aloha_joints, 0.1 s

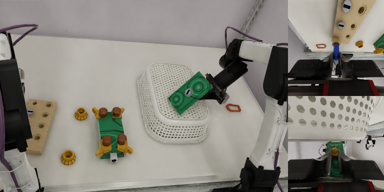R joints -5 118 90 -84 -42 58, 314 -194 128, -23 69 -69, -95 -32 0, 22. L joints 15 88 68 -71 1 10, 214 366 106, -2 -3 -100, 9 -100 2, 21. Camera -249 190 731, 66 -24 -71, -15 -97 19
[0.261, 1.533, 1.184, -1.237, 0.012, 0.173, 0.23, -0.094, 2.066, 1.569, -1.462, -0.736, 1.005, 0.24]

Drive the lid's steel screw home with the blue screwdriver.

[0.172, 1.509, 1.353, -1.438, 0.103, -0.022, 0.00, -0.094, 2.066, 1.569, -1.462, -0.736, 1.005, 0.00]
